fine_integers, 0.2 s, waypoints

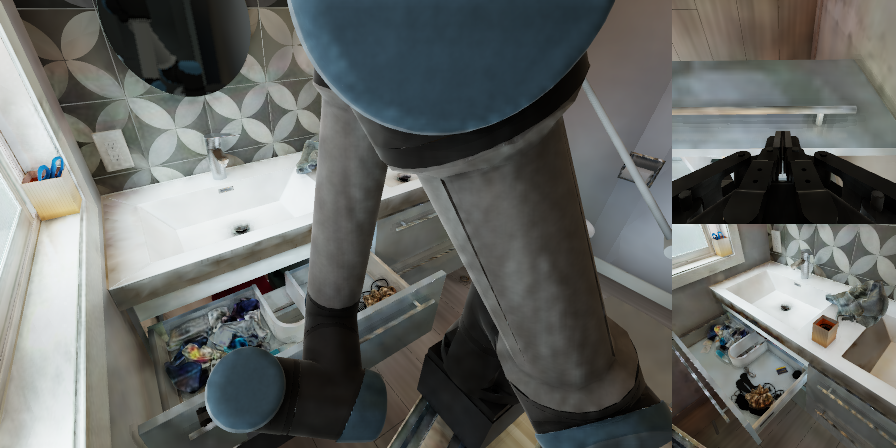R 191 380 -39, 50 0 -87, 0 100 0, 1. Camera -154 398 522, 71 -44 -55, -53 -85 0
19101,37951,-3947,1,26176,37,123

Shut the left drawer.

18412,37790,-10947,-388,26178,140,0
